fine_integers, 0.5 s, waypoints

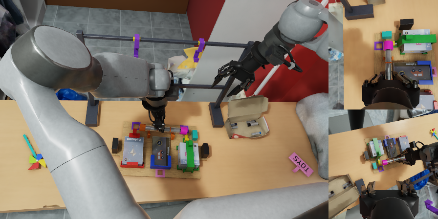R 463 -123 264, 4 33 -94, 38 87 32, 66. L 445 51 58, -4 -25 -97, -98 18 -1, 21. Camera 15 232 873, 53 -20 -83, -16 -98 14
46311,-12313,26379,-6116,-30092,-5191,6598,44462,5140,5831,18829,-22575,2504,2068

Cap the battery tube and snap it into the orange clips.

46307,-12317,26367,-6111,-30092,-5210,6631,44573,5515,4297,18829,-22575,2504,822
